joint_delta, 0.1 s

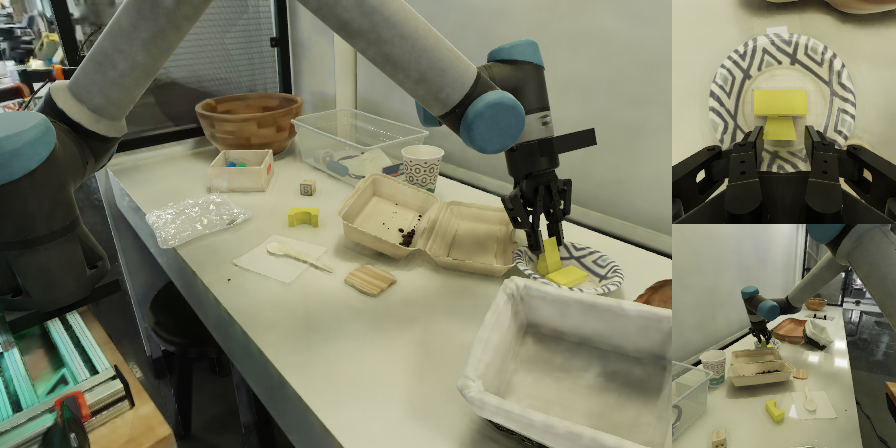R joints -219 -44 84 -140 -111 62, 603 -439 60, -11 -39 -92, -97 24 1, 37. Camera -61 -685 417, 59 67 -45, 74 -68 -3

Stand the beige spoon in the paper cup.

R500483496517500500499
